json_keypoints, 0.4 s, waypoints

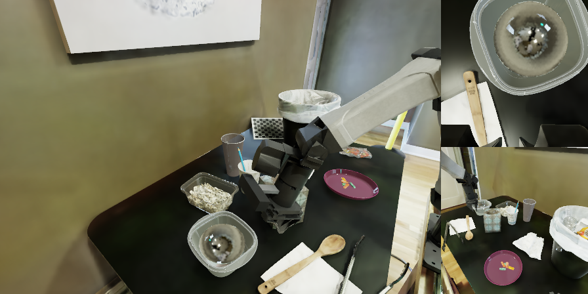R 310 222 107, 21 25 -94, 87 -48 7, 23. Camera 138 604 546, 62 -63 -46, -72 -69 -3
{"arm": {"points": [284.4, 191.7, 220.6, 291.5, 232.1, 105.8, 328.9, 211.6, 108.9]}}

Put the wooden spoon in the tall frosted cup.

{"arm": {"points": [241.3, 203.3, 186.1, 229.6, 239.4, 70.3, 270.6, 226.3, 70.0]}}
